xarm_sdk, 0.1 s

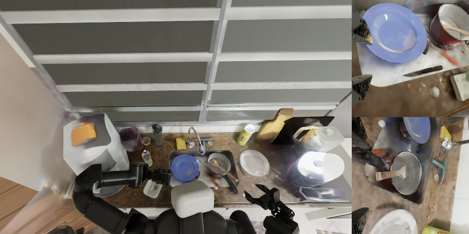R 270 -428 249, 74 35 -58, 42 -91 -2, 92. L 345 111 215, 20 -52 -83, -93 17 -33, 49. Camera -40 46 1378, 63 1 -77, 0 -100 -2
right.set_servo_cartesian([270.0, -428.3, 248.5, -177.9, -54.8, 23.0])
right.set_gripper_position(850)
left.set_servo_cartesian([345.4, 111.2, 215.4, -158.7, -26.6, -110.1])
left.set_gripper_position(448)

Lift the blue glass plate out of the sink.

left.set_servo_cartesian([355.3, 92.1, 199.9, -157.8, -21.4, -114.9])
left.set_gripper_position(442)
